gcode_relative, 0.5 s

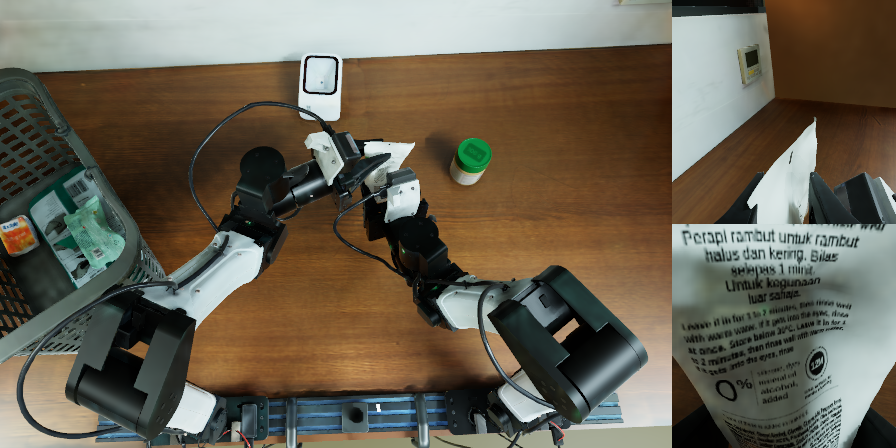R 376 -55 151, 94 29 -20, 29 -96 -2, 55. L 369 -47 276, 39 -92 -1, -92 -39 -7, 22. Camera 21 16 906, 35 1 -94, -3 -100 -2

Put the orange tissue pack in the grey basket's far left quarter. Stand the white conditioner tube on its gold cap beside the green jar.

T1 G91 G1 X-0.1 Y0.9 Z0.5 A0.3 B0.1 C0.1 S15.0
T2 G91 G1 X1.0 Y0.4 Z1.7 A0.0 B-0.3 C0.1 S14.1
